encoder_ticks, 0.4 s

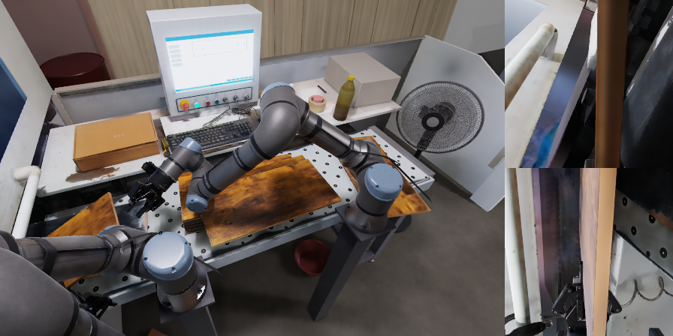R joints -22 -146 -80 13 134 73, 269 450 238, -41 82 -39, 6 -40 -91, 53. L joints 52 -124 -148 -78 31 240, 141 700 137, 93 36 -9, 6 -37 -93, 14. Camera -390 272 978, 67 -27 -70, -37 -93 0
1799,389,1137,2198,3568,2880,53,2643,637,361,1165,2402,4775,14

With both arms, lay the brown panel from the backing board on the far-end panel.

1806,367,1167,2223,3573,2894,53,2641,641,360,1165,2400,4769,0
